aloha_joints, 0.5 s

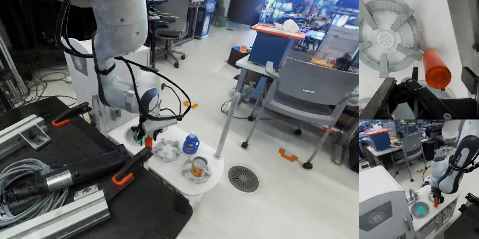R joints 4 74 5 -93 -18 165 -52, 561 110 78, -2 0 -100, -96 27 2, 65. Camera 166 -335 675, 64 46 -61, 64 -76 10
[0.066, 1.290, 0.081, -1.626, -0.312, 2.888, -0.912, 0.74]

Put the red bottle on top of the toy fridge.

[0.073, 1.314, 0.073, -1.601, -0.315, 2.902, -0.916, 0.73]
